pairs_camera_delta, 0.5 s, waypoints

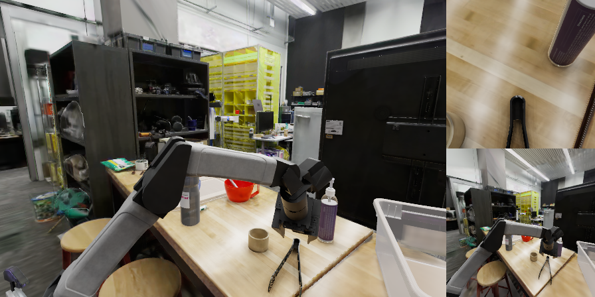R 199 245 621, 30 60 74, 90 8 -44, 63. Camera 446, 0 -98 -20

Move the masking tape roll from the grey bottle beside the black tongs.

position x=+16 y=+38 z=+43 rotation rx=+0.0 ry=-0.1 rz=+1.8 grip=-9
